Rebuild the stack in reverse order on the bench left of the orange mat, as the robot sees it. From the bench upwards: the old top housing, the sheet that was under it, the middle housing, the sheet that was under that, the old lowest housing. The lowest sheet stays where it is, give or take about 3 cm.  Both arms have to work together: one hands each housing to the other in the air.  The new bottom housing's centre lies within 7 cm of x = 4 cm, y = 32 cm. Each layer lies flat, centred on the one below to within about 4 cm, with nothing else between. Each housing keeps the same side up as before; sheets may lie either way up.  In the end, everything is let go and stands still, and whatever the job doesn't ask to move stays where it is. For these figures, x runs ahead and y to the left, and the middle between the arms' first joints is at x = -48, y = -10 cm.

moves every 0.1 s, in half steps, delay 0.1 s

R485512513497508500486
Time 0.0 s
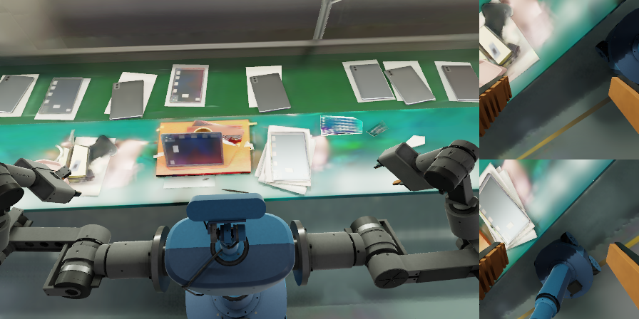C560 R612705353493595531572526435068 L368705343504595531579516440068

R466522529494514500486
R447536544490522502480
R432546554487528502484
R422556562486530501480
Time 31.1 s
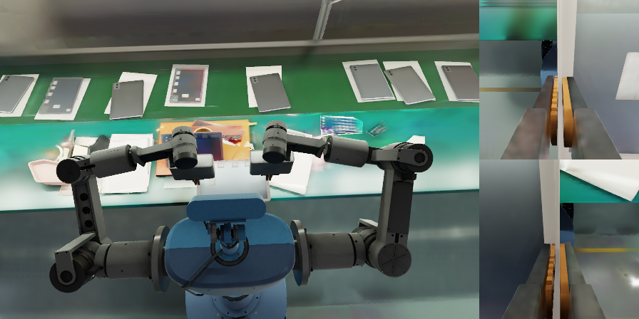C560 R523735364501600500600499504003 L460736360500600500600500505003

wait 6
R500500500500500500516
R500500500500500500516
R503500500500500500506
hold
R500500500
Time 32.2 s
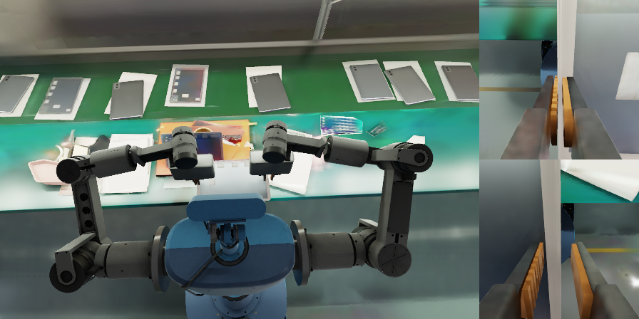C560 R523735364500600500600500504018 L460736360500600500600500506003

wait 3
R504474501
R509448502
R553462516 L472498499500496500498
R596484525500504500500 L445496498500490500498
R581514527500528500505 L412492499500482500498
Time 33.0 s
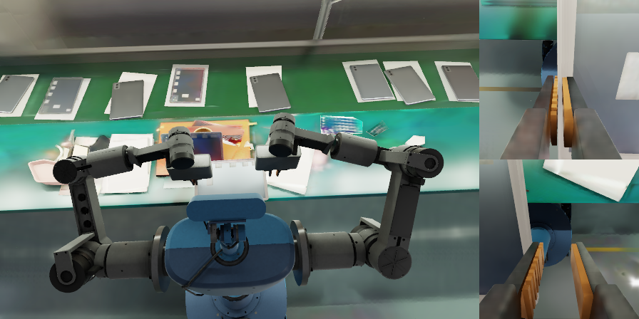C560 R530728366500600500600500504018 L456736360500600500600500508003

R554540524500550500505 L388488498501478499498
R526550516499552501500 L377488499501476499498
R509550514500554500500 L370488498500474500498
R502550510500552500500 L370486498500474500498
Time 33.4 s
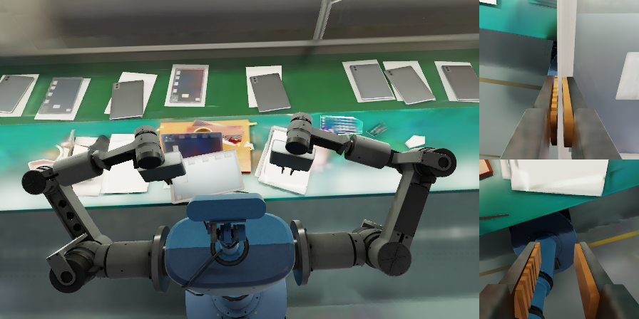C560 R540736370500600500595500469022 L432734360500600500597500524003

R502550510500552500500 L370488498500474500498
R502550510500554500500 L373490503501466499498
R502550510500552500500 L376492509501456499498
R502548510499552501500 L399496513500450500498
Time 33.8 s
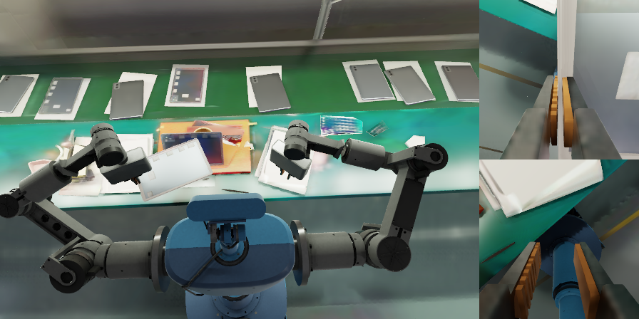C560 R540747373501600500575500434022 L405732360500600500589500546003

R502550510499552501500 L416498521499444499498
R502550510500552500500 L432500525499444499498
R500550508499554499500 L442502525500444500498
R500550508499554499500 L452506526500446500498
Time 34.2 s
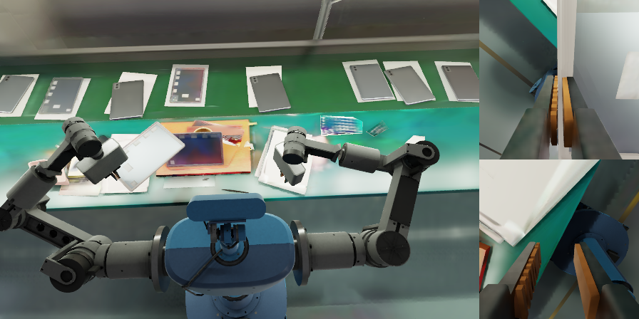C560 R541757375500600500542500409022 L388732364500600500563500577003

R502550510500552500500 L456510528500448500498
R502550510500552500500 L455522529500446500498
R500550508500552500500 L458534529500446500498
R500546508500546500500 L466568531500450500498
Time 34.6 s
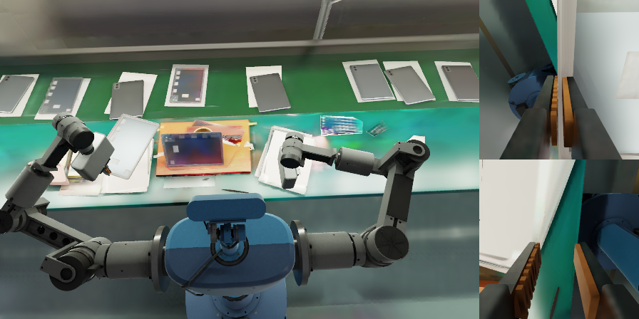C560 R541768377501600500501500400022 L378735370500600500527500596003

R502538507500540500500 L472598531500458500498
R500532506500534500500 L486620525500474500498
R502528504500528500500 L497628519500488500498
R500514503500514500500 L502624515500492500498
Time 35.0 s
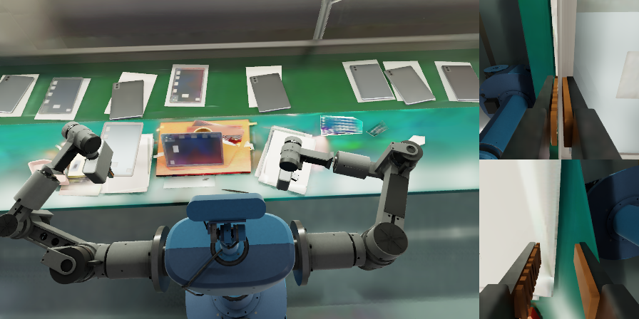C560 R542775379501600500472500404022 L373757376500600501500499600003

L502616513499492501498
L502588510
L502560507500496500498
L500530503
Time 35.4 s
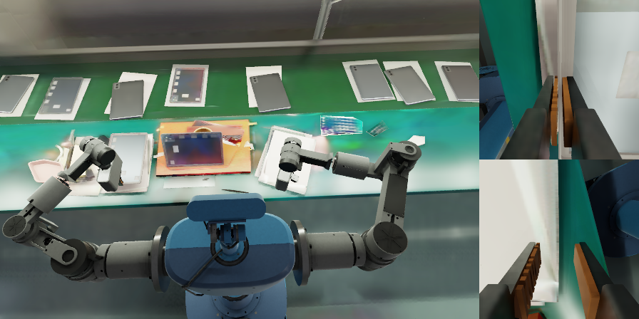C560 R542777379501600500468500405022 L373778379500600500496500600003

L500508500
hold
hold
R500514500 L500508500
R500528500 L500514500
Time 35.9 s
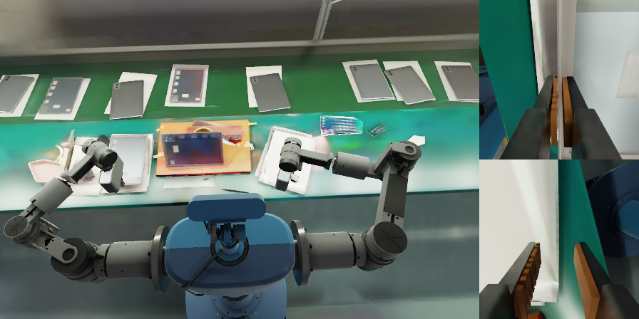C560 R542777379501600500468500405022 L373781379500600500495500600003

R500540500 L500518500
R501546501 L500522500
R501538501 L500518500
R500528500 L500514500
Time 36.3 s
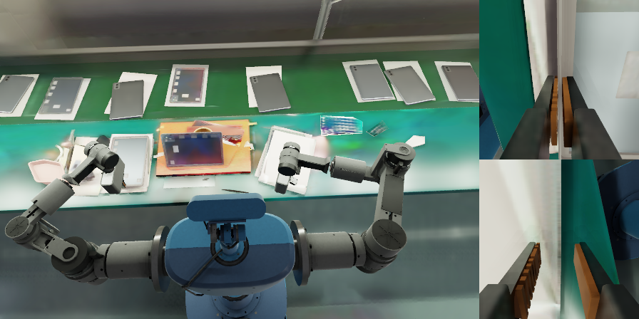C560 R542785379501600500468500405022 L373784379500600500495500600003

R500514500500500500477 L500508500500500500516
R501504499500500500477 L500502500499500499516
R500500500500500500492 L500500500499500499506
R500500500500502500492
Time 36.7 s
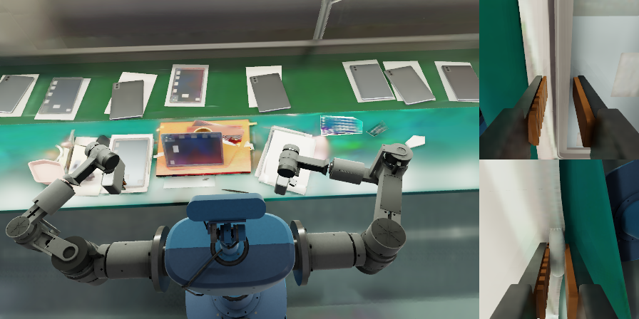C560 R542787379501600500468500405008 L373786379500600500494500600017

R500500500500500500492
hold
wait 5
R500474503 L500474500
R502448504 L500446500
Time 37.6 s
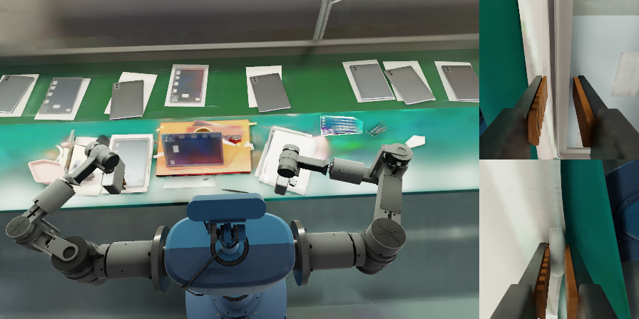C560 R542787380501600500468500405008 L373785380500600500494500600017

R503416508 L530420497501504496509
R503396511 L558404493501506490509
R504380514 L579404491499506486507
R504374514 L593408490498508485505
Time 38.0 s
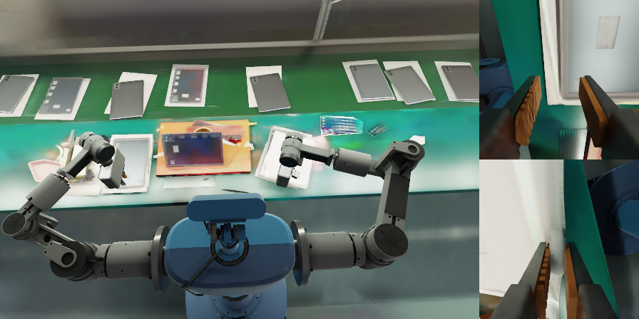C560 R542772381500600500468500405008 L379770379504600500497500600026

R504372514 L597410488499510483506
R504372514 L597410488499510483505
R502372513 L598410487499508483500
R502374513 L600410488499508483500
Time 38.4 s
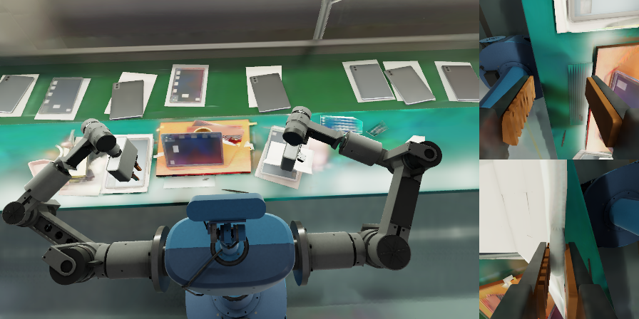C560 R543741384500600500468500405008 L403749376518598498504501600035

R499374507 L597410488499510483500
R496374504 L598412487499510483500
R464402468500498500492 L600412488499508483500
R433432434500496500492 L598410487499508483500
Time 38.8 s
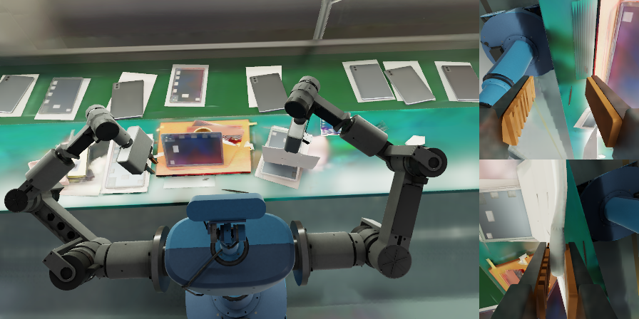C560 R542716384500600500468500405008 L423730373530595496510501599035

R415458421500492500492 L598410487499510483500
R411474422500492500492 L598414487498510485500
R402486444500490500492 L603414488498508485500
R398494470501490499492 L604418486498508485500
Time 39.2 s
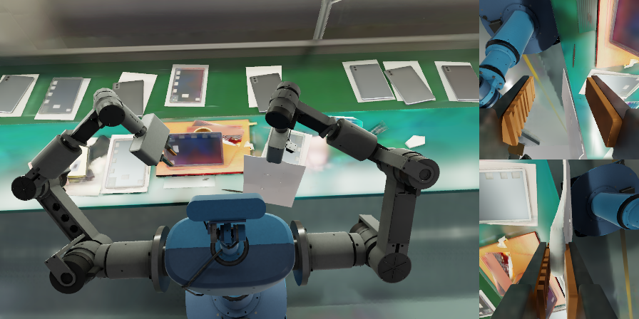C560 R524707369500600499473499404008 L445710371542591492517501599035

R419500486501492499492 L614436490499506489500
R439502493500494500492 L624454494500504492500
R470500497 L629478498
R493500499 L626496504
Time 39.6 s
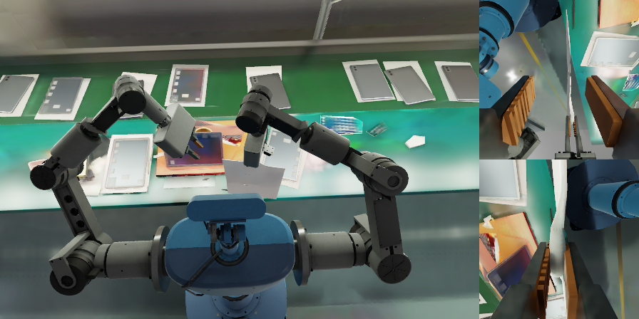C560 R509706366499600499477499403008 L469698370549587490520500598035

L611500503
L592502500
L559522497
L535542494
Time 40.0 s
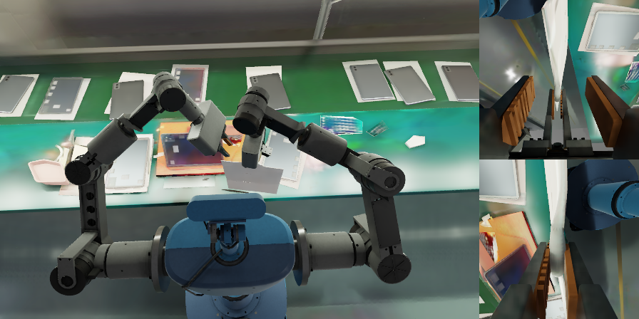C560 R508707366500600499478499402008 L491698370549586490521500598035

L527546494
L527546494
L522542493
L518536495
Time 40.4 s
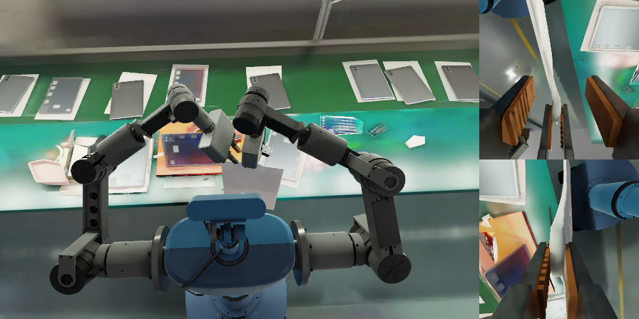C560 R508707366500600499478499402008 L496706369549586490521500598035

L510520498500500500464
L503504500500500500464
L500500500500500500490
L500500500500500500492
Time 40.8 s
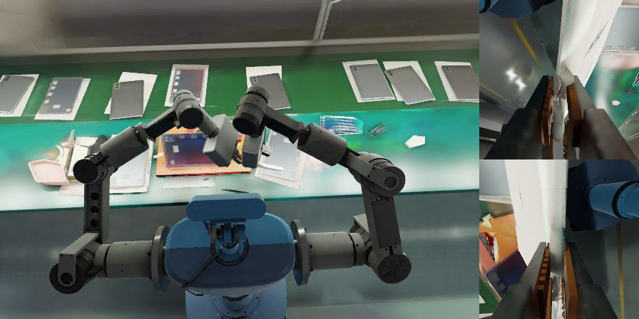C560 R508707366500600500478500403008 L499711369549586489521500598009

L500500500500500500492
L500500500500500500492
hold
hold
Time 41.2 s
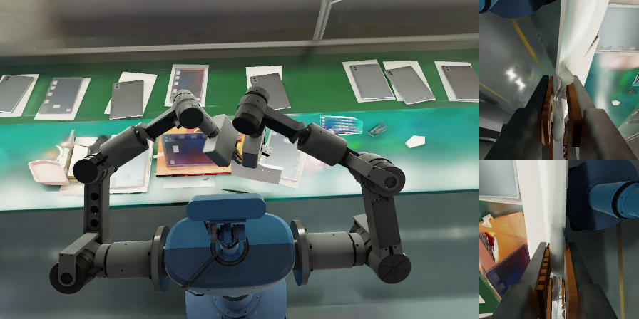C560 R508707366500600500478500403008 L499711368549586489521500598009

hold
hold
hold
R500500500500500500515
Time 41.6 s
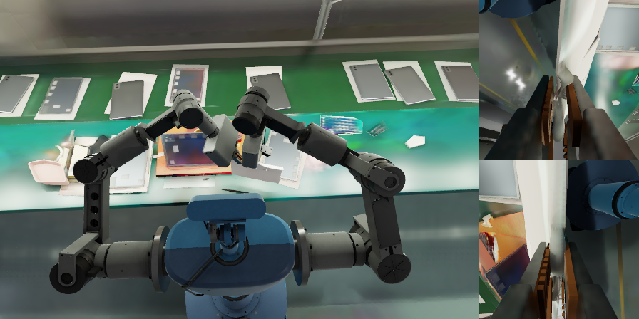C560 R508707366500600500478500403008 L499711368549586489521500598008

R500500500500500500515
R500500500500500500505
hold
hold
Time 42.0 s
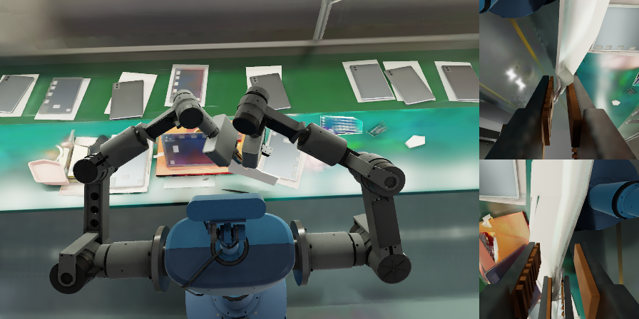C560 R508707366500600500478500403022 L499711369549586489521500598008

hold
hold
hold
R528496501
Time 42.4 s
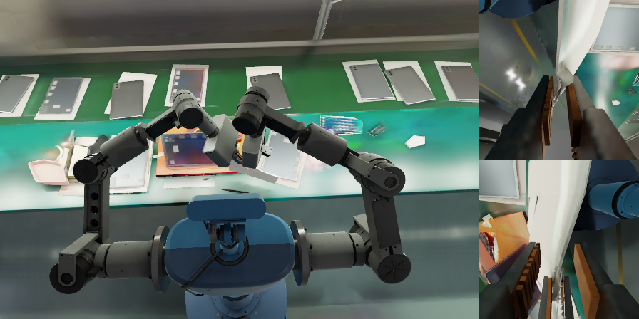C560 R508707366500600500478500403022 L499711369549586489521500598008

R557492503
R580514522 L473498497500498500492
R592540538 L447496495500494500492
R585570553 L413490497501490499492
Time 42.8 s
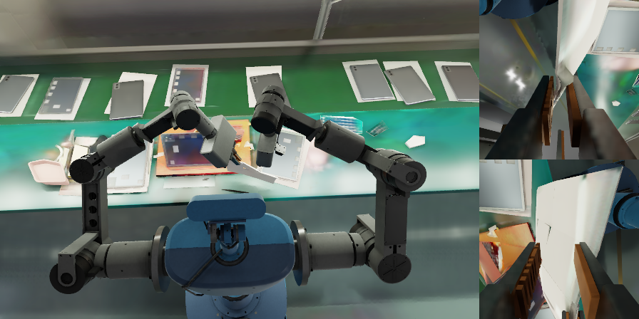C560 R521709368501600500479500402022 L495711368549587490520500598008

R572588560 L391488493501488499492
R569594560500504500495 L376486493500486500492
R571598562500504500495 L369486492500484500492
R568592559 L369486492500484500492
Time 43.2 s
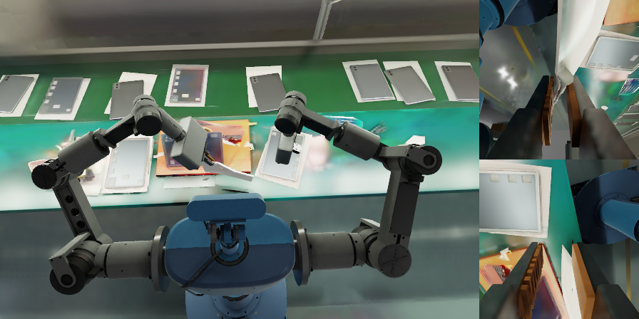C560 R537727381501600500477500403019 L472709366550586495511500599008

R565586553 L369486492501486499492
R547566540 L372488495501488499492
R534548528500504500500 L372488495501488499492
R518524516 L368490496504490498492
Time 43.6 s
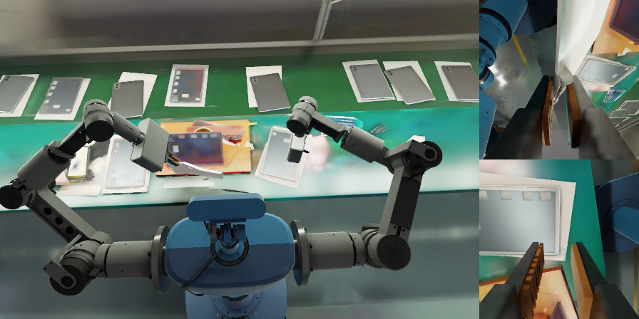C560 R549743391500600500476500403018 L444706364550586500501499600008

R504506504 L368492499506492500492
L368494502507494501492
L369496505508494500492
L370498506510496498492
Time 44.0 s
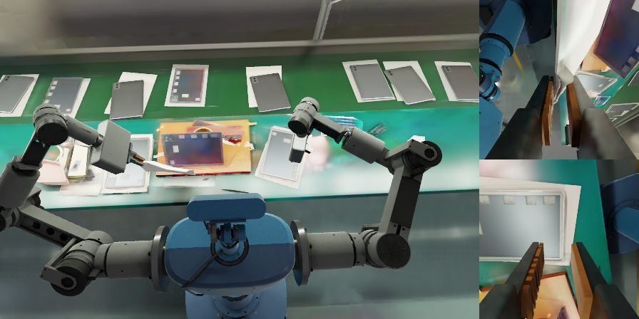C560 R551745392501600500475500403018 L416705364550586506497494600008

L369498508511498499492
L367500512511498499492
L370502515511498499492
L379504536516498501492
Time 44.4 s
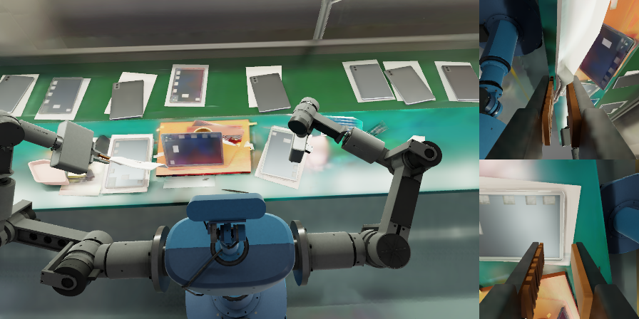C560 R550745392501600500475500403018 L388705366550585515496485599008

L385508555518498501492
L408514584524498500492
L430520604527498500492
L458522618526498502492
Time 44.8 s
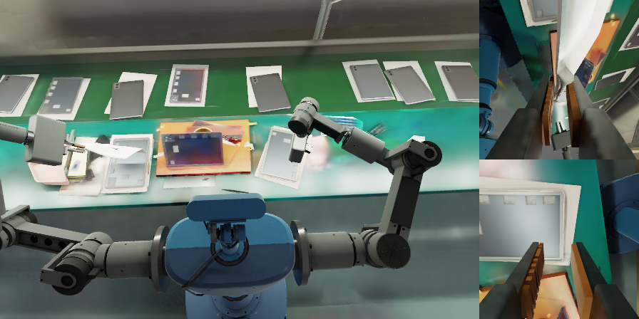C560 R550745392501600500475500403018 L366707380549582529496469595008

L479522627526498502492
L491524629528500501492
L494524629528500501492
L496522621524498500492
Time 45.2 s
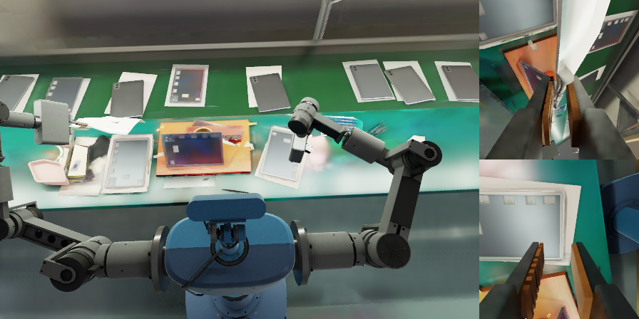C560 R550745392501600500475500403018 L361711408548575546496450586008

L497522613524498500492
L497518587518500501492
L499512561513500501492
L502506531
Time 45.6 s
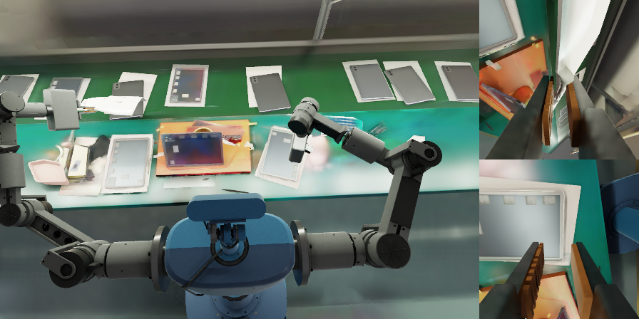C560 R550745392501600500475500403018 L359715429547567557496437577008

L502502507
hold
hold
hold
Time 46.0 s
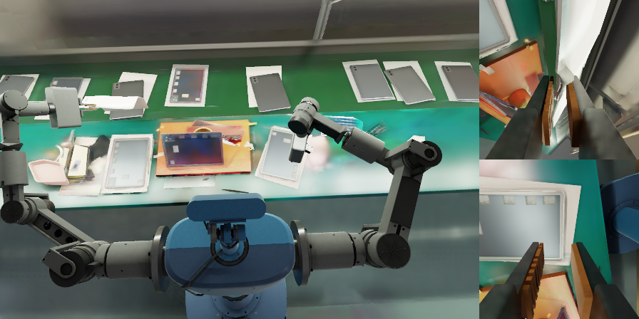C560 R550745392501600500475500403018 L359716431547566559496435576008

hold
hold
hold
hold
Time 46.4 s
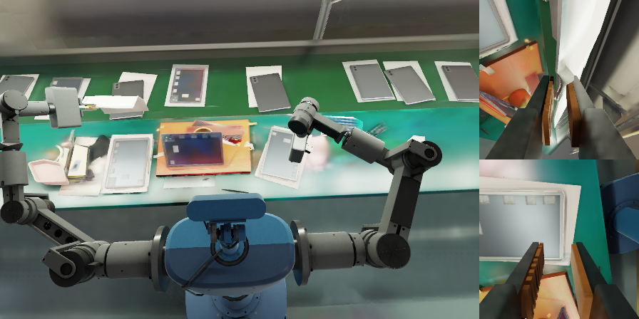C560 R550745392501600500475500403018 L359716431547566559496435576008

hold
R496514499 L501522487
R492528500 L500542476
R486544501 L499564456
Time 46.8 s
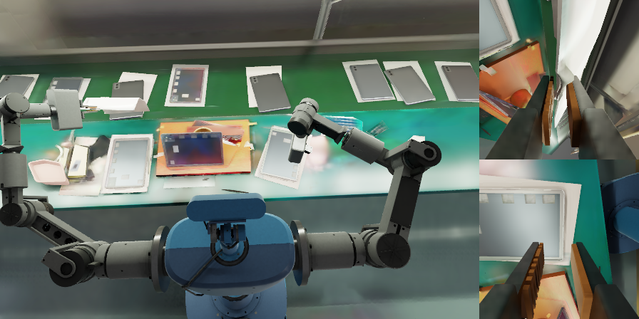C560 R550747393500600500475500403018 L360719429547566559497435576008

R483554501 L501576442
R479566500 L498580431
R476574500 L498580425
R474576498 L499578424
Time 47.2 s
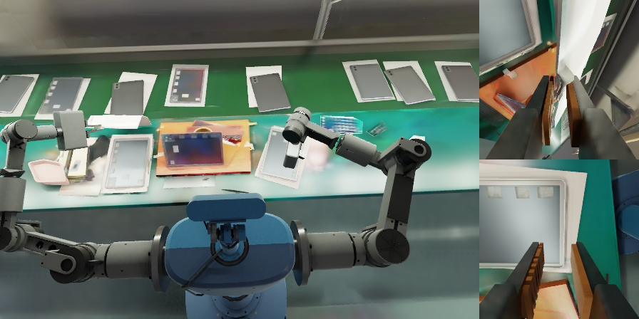C560 R547757393500600500475500403018 L360732419547566559497435576008

R474576498497502500500 L500578422
R477566498 L500578422
R482556499 L500578422
R486540501 L500580422
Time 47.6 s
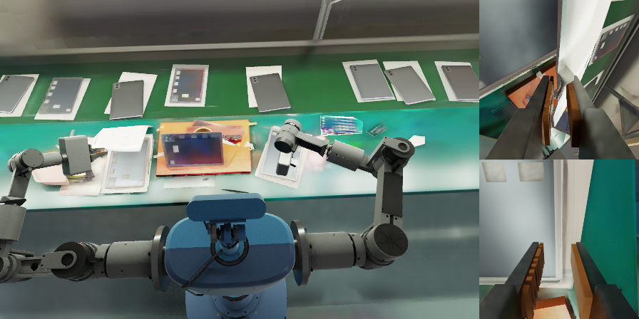C560 R541774393500600499474499403018 L361751401547566559497435576008

R490530499 L501582425
R496516499 L501578431
R499504499 L501572433
L502558448
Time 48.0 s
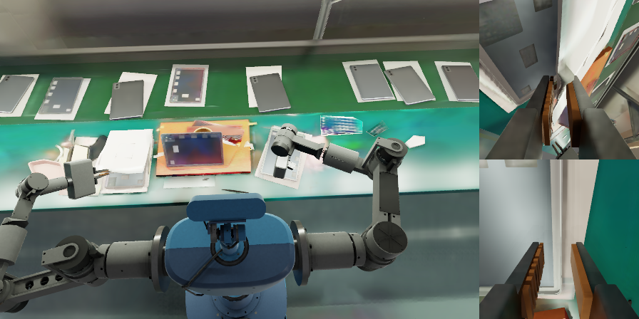C560 R540779393500600499474499403018 L362767385547566559497435576008

L500542462
L499522480
L500506494
hold
